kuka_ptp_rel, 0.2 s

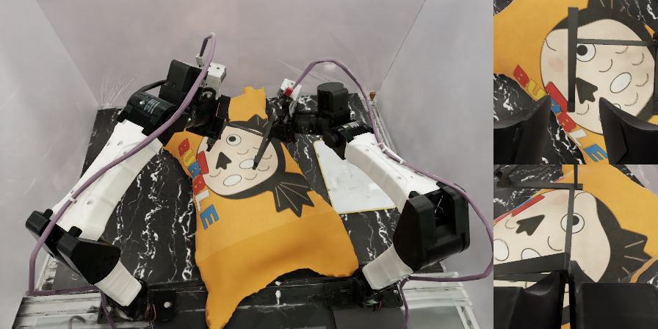R joints 16 92 74 -8 -46 -18, 397 -69 247, 40 86 -31, 90 -43 -1, 5. L joints -33 97 110 -55 -6 -5, 372 83 308, 68 -31 -66, -42 -91 -1, 52. Camera -102 18 841, 55 -3 -84, -5 -100 0

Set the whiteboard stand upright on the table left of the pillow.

R: PTP_REL {A1 -0.06, A2 0.03, A3 0.05, A4 -0.14, A5 -0.03, A6 -0.04}
R: GRIP(0.0)
L: GRIP(51.6)
